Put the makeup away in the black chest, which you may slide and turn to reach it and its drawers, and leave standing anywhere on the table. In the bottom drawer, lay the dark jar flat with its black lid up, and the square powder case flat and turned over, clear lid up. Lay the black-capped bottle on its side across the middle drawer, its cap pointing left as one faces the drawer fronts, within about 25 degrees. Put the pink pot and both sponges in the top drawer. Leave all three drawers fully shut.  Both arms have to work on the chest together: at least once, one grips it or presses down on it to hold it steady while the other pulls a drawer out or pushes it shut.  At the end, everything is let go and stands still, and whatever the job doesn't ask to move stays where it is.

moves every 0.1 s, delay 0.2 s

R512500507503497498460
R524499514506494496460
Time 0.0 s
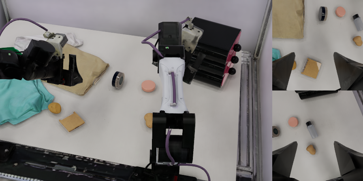C544 R535703476534565568582515445085 L448721486550550571586481453085

R543499526511489492460
R555493537516484489460
R558493547520478486464
R557496553522474484480
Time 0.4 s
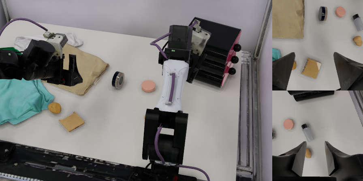C544 R544707477534564569583514445035 L448721486550550571586481453085

R552506554523473483500
R549512552524473482500
R545517549525475482500
R544518546525477481500
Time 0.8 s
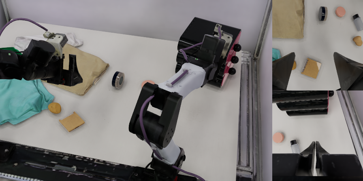C544 R563716487528554579590515458003 L448721486550550571586481453085

R544517544525479480500
R544515543525480480500
R540508545523484481500
R536502547521486482500
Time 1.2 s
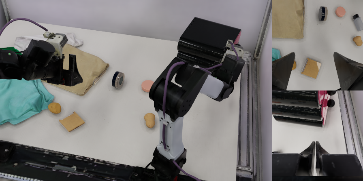C544 R577733497516542589596515475003 L448721486550550571586481453085

R531487553518490483500
R530477557517493483500
R523476549513495486500
R516482542510496489500
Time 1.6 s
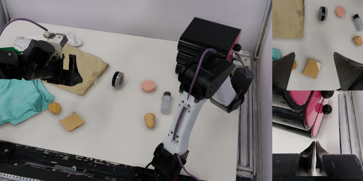C544 R586746507510532594598512486003 L448721486550550571586481453085

R510486527507497492500
R509486517506499493500
R508485510505500494500
R508483509505500494500
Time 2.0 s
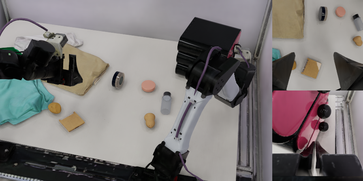C544 R590745517508526596599507490003 L448721486550550571586481453085

R508484509505500494500
R507484509505500494500
R507485508504500495500
R504491505503500496500
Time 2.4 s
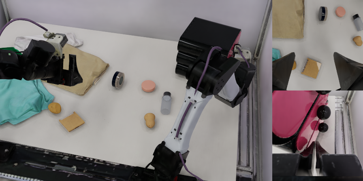C544 R591744518508525597599506490003 L448721486550550571586481453085

R501497503
hold
R499503500
R499502499
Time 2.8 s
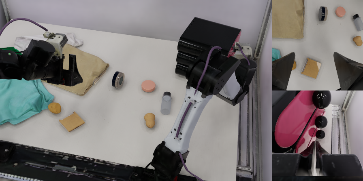C544 R592740520509520598600502491003 L448721486550550571586481453085

R500502499
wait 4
R497499497
R494498496
R488495493
R483493490
R476491489499497501500
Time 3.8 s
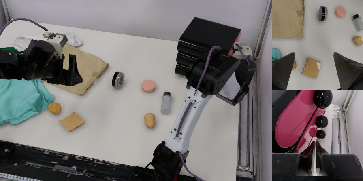C544 R592741520509521597600502491003 L448721486550550571586481453085

R474484492500495499500
R470482495500491499500
R461487496498487500500
R450492498496483501500
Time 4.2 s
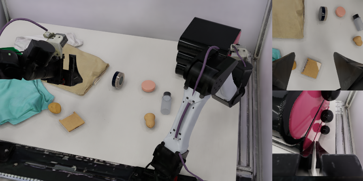C544 R588741517509523597600502490003 L448721486550550571586481453085

R441495499494480502500
R436496499493478502500 L515505508501501501494
R435497499491477502500 L530509516501503503494
R439498498491478502500 L550514526502505504495
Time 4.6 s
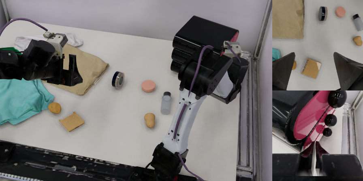C544 R580739518501526597600500499003 L448721486550550571586481453084

R443499498490479502500 L565507533504506502500
R452497498492482502500 L573497540507507498500
R460494500493485502500 L577491542508507496500
R471491499496489502500 L576492543508507496500
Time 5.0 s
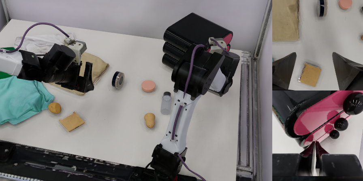C544 R567740519486534593599500515003 L459733490546558567586490450079

R479488499499492502500 L574495543508507498500
R485487490499491501500 L572498543508507499500
R488485482499489500500 L571500542507507500500
R493480471498488498500 L570501542507507501500
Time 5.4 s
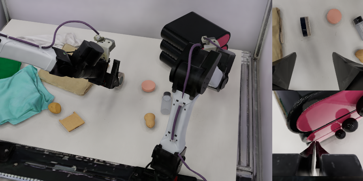C544 R561742519479540589598502522003 L481738501549557566582494444079

R500476464498488497500 L569503542506507502500
R511470464497489495540 L562509539506507504500
R514466468496488495540 L556515537505507505500
R516461480496487494533 L534524526503505505500
